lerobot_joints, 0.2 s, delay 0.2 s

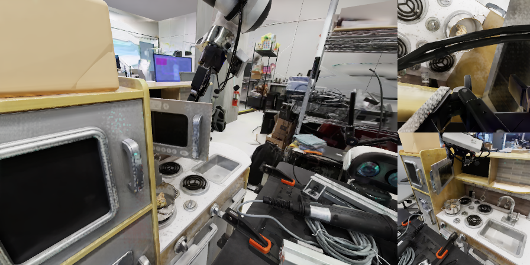R joints 32 10 -38 -123 44 127 -65, 573 42 452, 11 45 -89, -54 78 32, 52. Camera 232 406 544, 60 -71 -36, -75 -66 5
{"j1.pos": 32.5, "j2.pos": 10.1, "j3.pos": -38.3, "j4.pos": -123.2, "j5.pos": 44.2, "j6.pos": 127.4, "j7.pos": -65.0, "grip.pos": 58}

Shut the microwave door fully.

{"j1.pos": 34.6, "j2.pos": -16.2, "j3.pos": -33.2, "j4.pos": -143.3, "j5.pos": 33.1, "j6.pos": 139.3, "j7.pos": -34.3, "grip.pos": 58}
